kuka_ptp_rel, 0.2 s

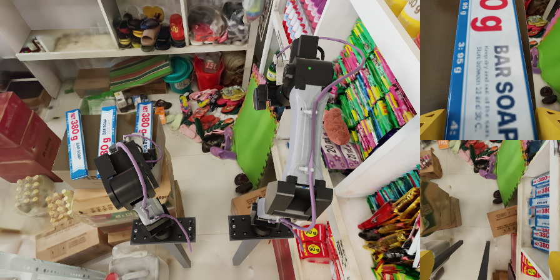R joints -12 77 97 -82 -6 -12, 278 -200 307, 48 2 -88, 3 -100 0, 93. L joints 30 88 15 30 22 18, 296 260 12, 77 2 -63, 3 -100 1, 66. Camera -195 9 870, 53 -1 -85, -4 -100 -1

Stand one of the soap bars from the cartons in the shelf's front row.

R: PTP_REL {A1 0.42, A2 3.25, A3 -1.07, A4 3.36, A5 -0.43, A6 6.63}
L: PTP_REL {A1 0.32, A2 -1.63, A3 0.46, A4 -2.22, A5 0.17, A6 0.36}
L: GRIP(25.4)
